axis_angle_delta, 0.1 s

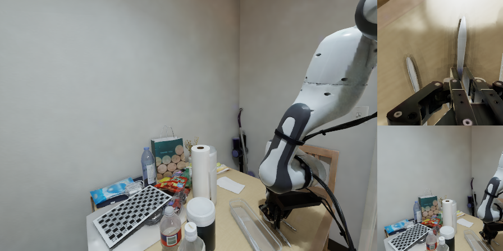R 460 -147 24, -1 0 -100, 49 87 -1, 12. Camera 259 403 510, 80 -58 -15, -59 -80 -4

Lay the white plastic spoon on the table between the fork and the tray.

position: 1.0 -0.3 -0.6; rotation: 0.51 -0.84 -0.17 0.4; gripper: 0.0
